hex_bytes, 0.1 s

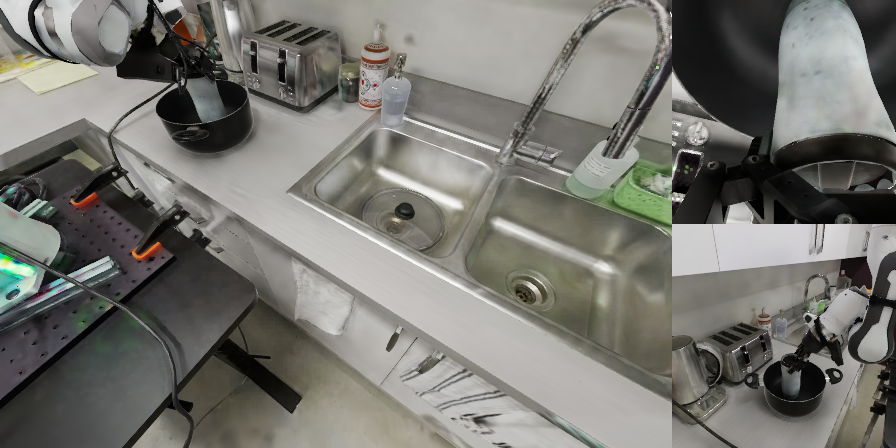R -362 330 746, 13 83 54, -98 1 21, 80. Camera 661, -1 79 62, 100 1 0

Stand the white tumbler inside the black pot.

7FC8028038008008008C9
